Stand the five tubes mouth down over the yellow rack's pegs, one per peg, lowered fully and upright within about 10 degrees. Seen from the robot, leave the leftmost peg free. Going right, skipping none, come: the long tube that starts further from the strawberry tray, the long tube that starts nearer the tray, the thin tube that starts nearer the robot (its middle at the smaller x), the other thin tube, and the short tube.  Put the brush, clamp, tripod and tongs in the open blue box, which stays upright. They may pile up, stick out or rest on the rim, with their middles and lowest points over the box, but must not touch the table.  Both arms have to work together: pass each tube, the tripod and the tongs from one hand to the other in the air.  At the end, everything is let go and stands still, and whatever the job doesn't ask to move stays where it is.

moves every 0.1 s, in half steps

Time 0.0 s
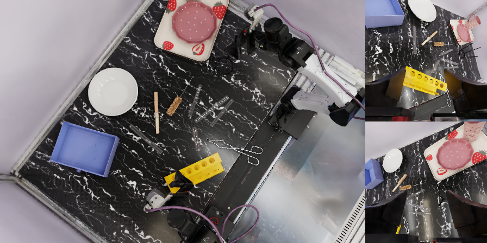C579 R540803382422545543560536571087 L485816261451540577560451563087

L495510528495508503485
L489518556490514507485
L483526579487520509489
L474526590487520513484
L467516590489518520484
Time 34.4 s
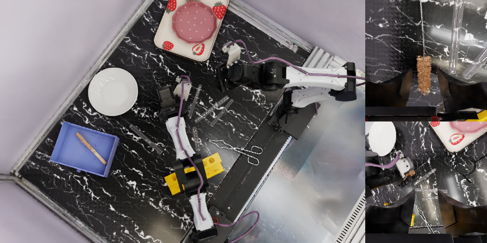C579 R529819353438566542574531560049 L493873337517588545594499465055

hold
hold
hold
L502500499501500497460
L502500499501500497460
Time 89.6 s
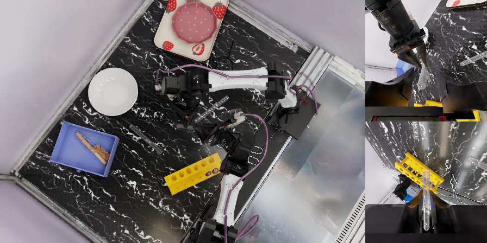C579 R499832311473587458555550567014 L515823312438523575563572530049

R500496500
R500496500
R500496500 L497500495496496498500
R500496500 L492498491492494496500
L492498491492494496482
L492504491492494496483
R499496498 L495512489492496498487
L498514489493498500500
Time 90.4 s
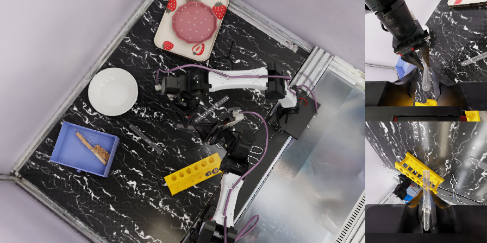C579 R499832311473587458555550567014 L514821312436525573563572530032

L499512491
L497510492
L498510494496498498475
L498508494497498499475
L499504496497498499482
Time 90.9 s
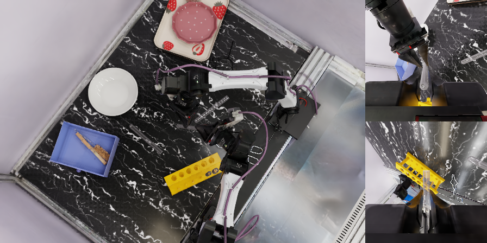C579 R499832311473586457555550566014 L514822312436527572563572529014

L498502497498498501493
L498502497498498501493
L498502497498498501493
R501498502500498500529 L498502497
R501498502500498500529 L498502497
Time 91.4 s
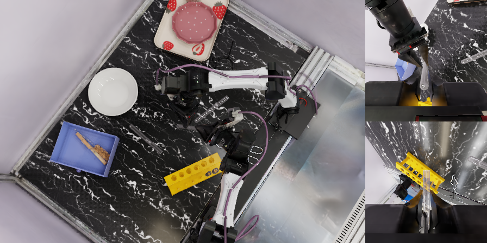C579 R499831311472586457555551566027 L514822311436528572563572529014

R502496503500498500526 L498502497
R507500503
R513488508 L501494502
R516474513 L501494502
R521456524 L501494502
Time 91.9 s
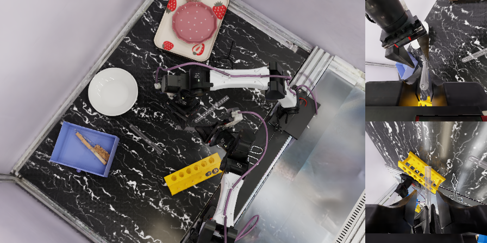C579 R499828312471586457554551567041 L514823311435528571563573528014

R527446533 L502496503
R537452537507484496500 L503486486502504489490
R547460538513468494500 L504476466501508480490
R557494538519456492500 L506468448499510470490
R564532541522450485500 L508460437497510463490
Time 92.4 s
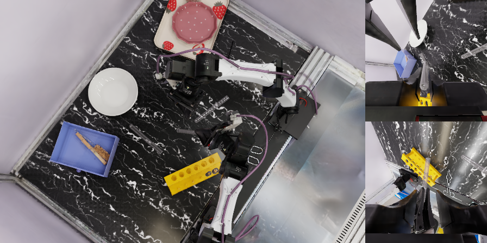C579 R503814318470586458542552575041 L514820306439532572568568528014

R572568543524448482505 L510466433495510460490
R567578546528446484505 L509482431490510461490
R562584545528444488500 L511500427485510460490
R559578544529444493500 L510504426483508461490
R556570544529444497500 L513502426484506458490
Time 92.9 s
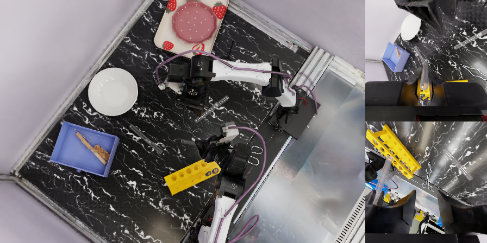C579 R513826324489592463520539590046 L514813295449545573582552525014

R552560542528444503500 L514500428486506459490
R547554541527444508500 L514504425485504457490
R541556540528442510500 L514506425485504457490
R539560536527442508500 L515510427484502458490
R536566531529442507500 L518512427484502458490
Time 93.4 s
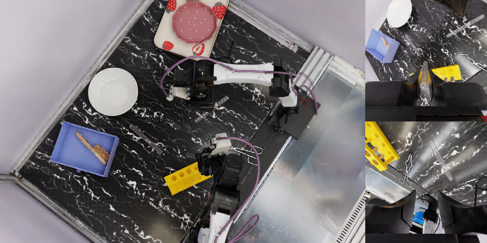C579 R521837329497596472491527596046 L514811284460559570591534524014

R533568531529442507500 L519518429484502458490
R531570532529442507500 L521522430485502457490
R526566531527442508500 L521526438487500460490
R522562529527448508500 L522526447490502463490
R514548524522456507500 L522526461490502471490
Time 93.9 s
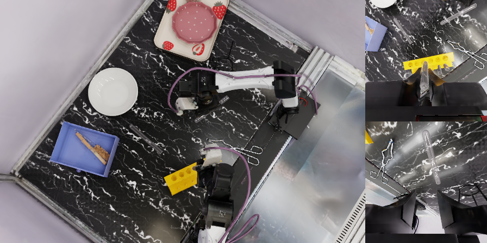C579 R527849332502599484461516591046 L514813274470569566595516526014

R511542519521464505500 L520530469489504473490
R508536519518468505500 L518534476490504478490
R513534515517472503500 L517534479489504481490
R515530514516476502500 L515534480490504482490
R512520511513482501500 L515530483490504485490
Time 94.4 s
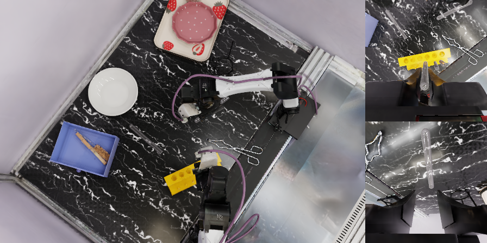C579 R528854334502599490448510585046 L515815271476572565596508526014

R512518511511484502500 L514532485491504487490
R514520510510484500500 L514532485491504487490
R516524509512482499500 L514534485490502485490
R516524509513484498500 L513532487492502484490
R514518507511486498500 L512528489492502488490
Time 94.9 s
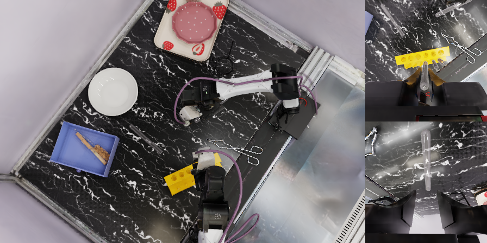C579 R528857334500600493440506580046 L514817271479575563596504527014

R514514507509490499500 L514526488493504490490
R516510509508494497500 L513522491494504492490
R517510508508496497500 L513522491494504492490
R519508507507496496500 L513520491494504492490
R519508507507496496500 L510520490494504495490
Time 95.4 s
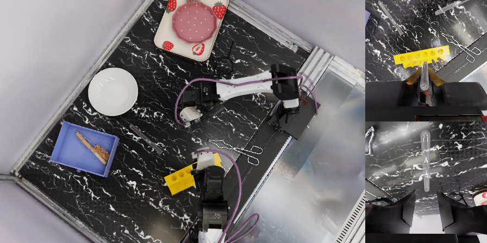C579 R528858334500600494439504579046 L515818270480576562596503527014

R518506505507498496500 L509516492494504495490
R512502504 L505510494
R504498502 L504506495
L502504496
hold
